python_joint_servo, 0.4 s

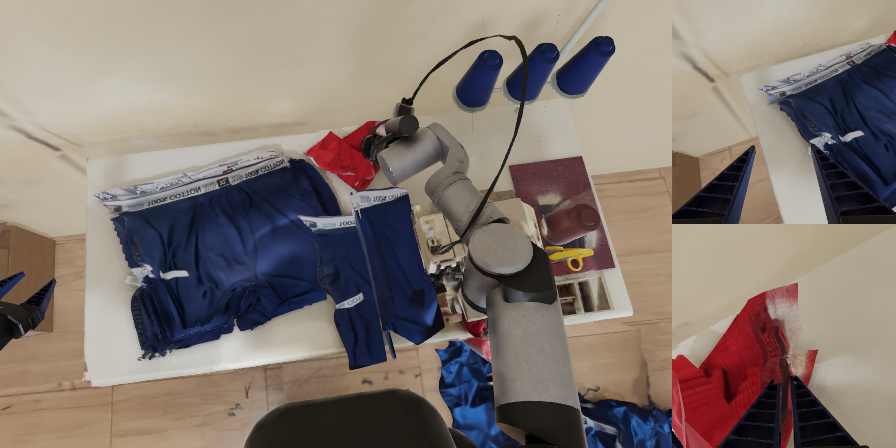R joints -76 -29 76 -32 -82 41 -44, 607 -190 20, 48 6 -87, -34 -91 -25, 11. L joints -51 122 -91 -105 31 -25 29, 368 476 223, 74 -27 -62, -34 -94 0, 58. Camera 189 -27 978, 26 -4 -96, -14 -99 0
right.servo_j([-1.327, -0.512, 1.320, -0.561, -1.438, 0.723, -0.768])
right.gripper.move(0.011)
left.servo_j([-0.886, 2.128, -1.585, -1.826, 0.545, -0.443, 0.505])
left.gripper.move(0.058)

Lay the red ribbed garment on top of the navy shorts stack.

right.servo_j([-1.332, -0.515, 1.288, -0.538, -1.493, 0.780, -0.826])
right.gripper.move(0.000)
